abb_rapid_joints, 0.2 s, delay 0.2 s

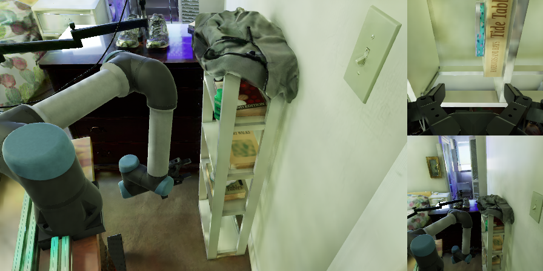R joints -139 3 102 -104 126 272, 402 332 -340, 100 9 -1, -1 3 -100, 85. Camera 162 -500 600, 26 71 -66, 94 -35 0
MoveAbsJ [-139.3,3.3,102.0,-104.4,125.6,271.8], vmax, fine, tool0;
g_MoveTo 84.7;

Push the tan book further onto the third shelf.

MoveAbsJ [-139.4,3.7,102.0,-104.5,125.7,271.7], vmax, fine, tool0;
g_MoveTo 85.0;
